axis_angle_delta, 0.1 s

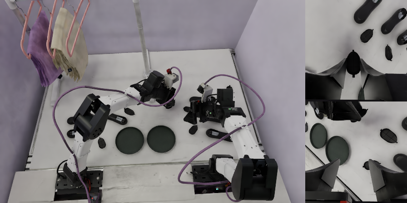R 237 -215 122, 46 62 -63, 46 -78 -43, 69. L 348 -135 74, 24 -73 -64, -77 -55 33, 32. Camera -166 -26 967, 50 -1 -86, -5 -100 -1

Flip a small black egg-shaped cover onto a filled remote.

right position: 3.5 4.8 5.9; rotation: 0.99 -0.04 -0.13 26.9; gripper: 7.0
left position: 0.3 1.6 10.1; rotation: -0.81 0.34 0.47 29.4; gripper: 2.2
